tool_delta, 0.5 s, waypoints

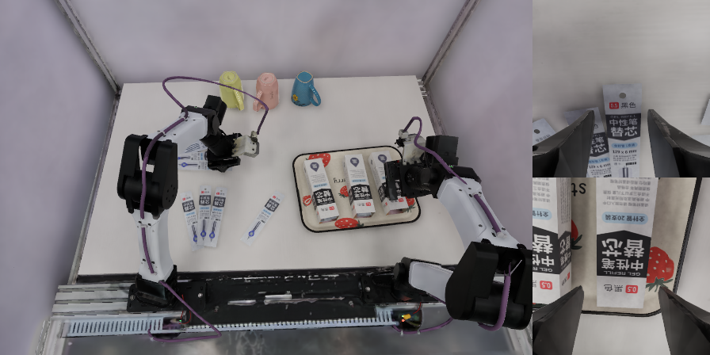R 362 818 379, -9 88 47, 98 1 17, 73. L -143 882 510, 34 94 4, -4 5 -100, 48. Camera 907, -1 89 46, 100 1 0

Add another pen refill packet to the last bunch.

R500500500500500500501 L496503506501500499501
